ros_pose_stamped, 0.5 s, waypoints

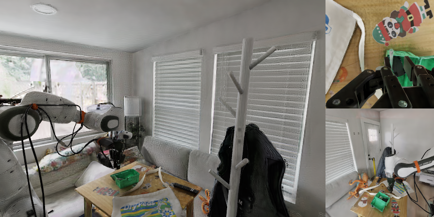R 439 129 150, -3 0 -100, -4 100 0, 26. Camera -49 -738 623, 70 71 -13, 71 -70 2
pose: {position: {x: 0.4387, y: 0.1290, z: 0.1501}, orientation: {x: 0.020, y: -1.000, z: 0.002, w: 0.014}}
gripper: {position: 0.0262}

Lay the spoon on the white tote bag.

pose: {position: {x: 0.4404, y: 0.1304, z: 0.0734}, orientation: {x: 0.043, y: -0.999, z: 0.001, w: 0.002}}
gripper: {position: 0.0259}
